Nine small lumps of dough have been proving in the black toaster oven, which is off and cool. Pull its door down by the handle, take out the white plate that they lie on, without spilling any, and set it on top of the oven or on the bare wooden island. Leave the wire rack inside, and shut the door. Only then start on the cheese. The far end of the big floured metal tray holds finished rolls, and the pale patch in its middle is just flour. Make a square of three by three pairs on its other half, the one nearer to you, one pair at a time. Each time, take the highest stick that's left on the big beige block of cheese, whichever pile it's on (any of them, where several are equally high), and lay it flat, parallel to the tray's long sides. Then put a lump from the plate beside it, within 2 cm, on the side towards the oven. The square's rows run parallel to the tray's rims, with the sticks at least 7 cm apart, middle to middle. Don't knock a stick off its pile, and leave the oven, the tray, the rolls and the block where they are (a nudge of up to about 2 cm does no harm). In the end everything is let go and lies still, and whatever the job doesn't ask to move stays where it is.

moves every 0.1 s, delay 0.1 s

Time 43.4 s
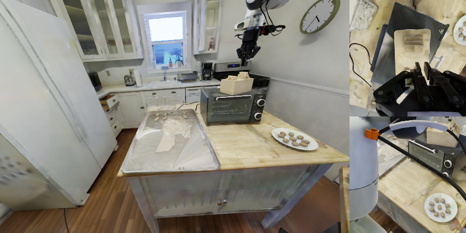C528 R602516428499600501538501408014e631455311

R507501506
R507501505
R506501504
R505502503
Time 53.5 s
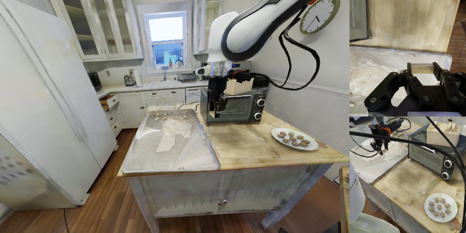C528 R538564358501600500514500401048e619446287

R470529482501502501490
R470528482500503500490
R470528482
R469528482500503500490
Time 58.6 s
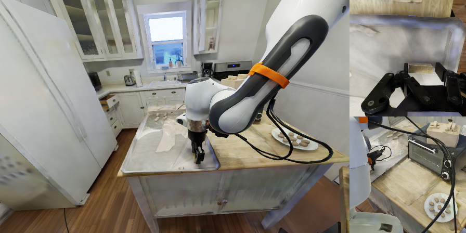C528 R515604335500600500508500400060e599461302

R508460501
R516454502
R530461503498504500500
R541471504498506500500
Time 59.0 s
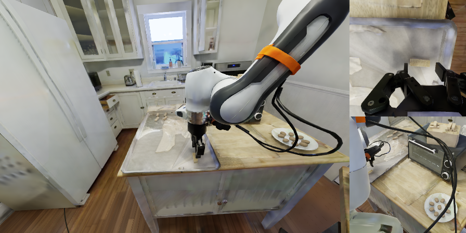C528 R517593337500600502506502400060e603456298

R549484504498508500500
R552493503498509500500
R551498503498510501500
R548499504498510502500
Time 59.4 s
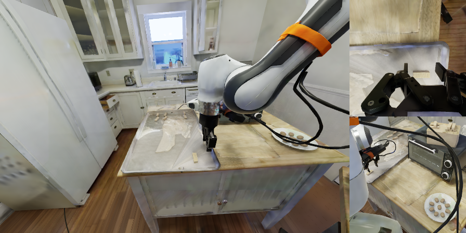C528 R529589338502600502498502400060e610451293

R547499505498511503500
R547499507499511503500
R547498508500510503500
R546498508500510503500
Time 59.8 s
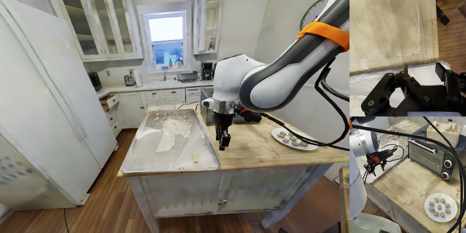C528 R546590340503600500484501401060e616447289

R546498508500510504500
R545498508500510504500
R546498509500510504500
R545497510500510503500
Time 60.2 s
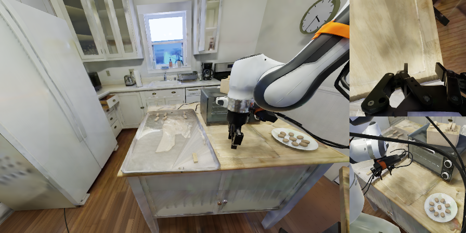C528 R561591342503600500473500404060e621444285

R545497510501510503500
R544497510501510503500
R544498510501510503500
R544498510501510503500
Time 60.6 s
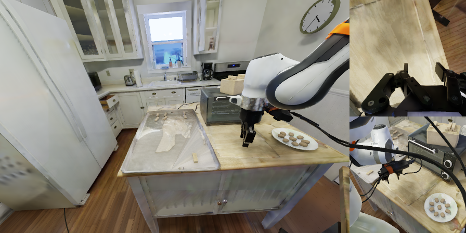C528 R575591344503600499462501408060e625443281

R544498511501510503500
R544498512501510504500
R544499512501509504500
R545499512502509503500
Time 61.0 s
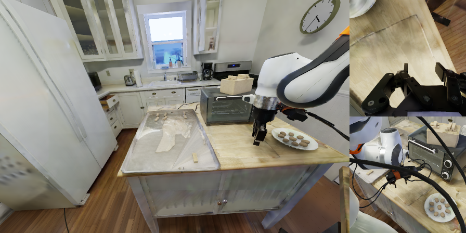C528 R589592346503600499451500413060e628442278

R545499512502510503500
R545499512502510503500
R545499513502510503500
R545499513502510503500
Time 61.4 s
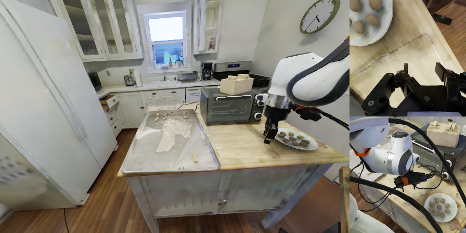C528 R604593348502600499441500419060e632441277

R545499514502510502500
R546499514502509502500
R546500514502509502500
R547500515502509502500
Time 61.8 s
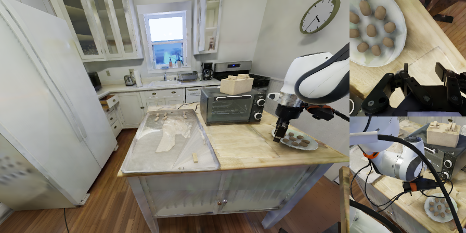C528 R617593350501600499432500427060e634441276

R548501515502509501500
R549501515502509501500
R535501513502505501500
R533501512502504500500
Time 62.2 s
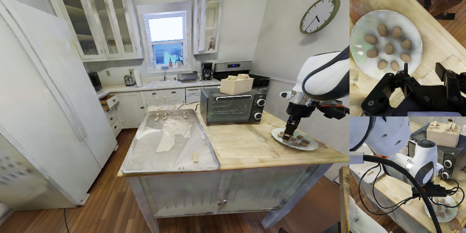C528 R631593352500600499424499435060e637441277

R530502512502503500500
R531503513502503500500
R525503512
R523503512
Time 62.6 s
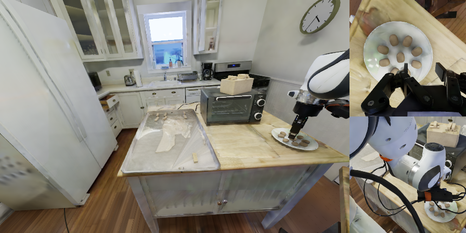C528 R638593353500600499420500439060e638441277

R521504512
R520504513
R520504513
R519504514
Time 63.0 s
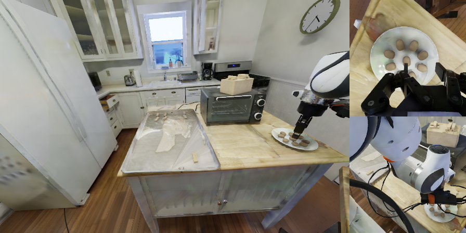C528 R641593353500600499420499440060e639441277

R518503514
R518503514
R518503514
R516503514
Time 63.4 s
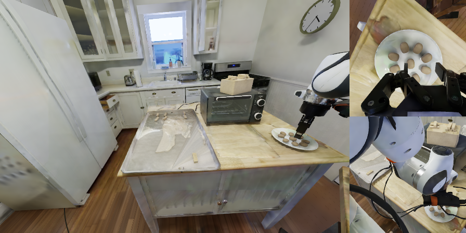C528 R644594353500600500420499440060e640441278

R513503513
R510503513
R509503512
R509503512
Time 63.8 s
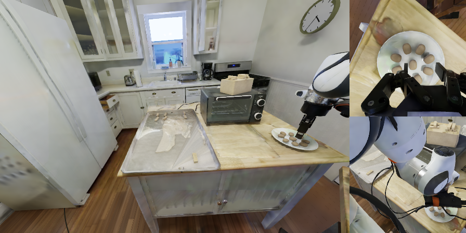C528 R645594354500600499420499440060e640441278

R509503513
R508503511
R506503508
R503502504
